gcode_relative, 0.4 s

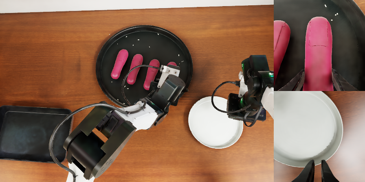R 267 -247 115, -2 1 -100, -20 -98 -1, 9. L 412 -43 35, 71 -20 -67, -28 -96 -1, 31. Camera 29 37 925, 37 3 -93, 0 -100 -3

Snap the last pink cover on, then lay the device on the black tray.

T1 G91 G1 X0.0 Y0.0 Z0.0 A0.0 B0.0 C0.0 S10.4
T2 G91 G1 X3.3 Y-3.1 Z-1.6 A-0.4 B-0.8 C0.2 S17.6
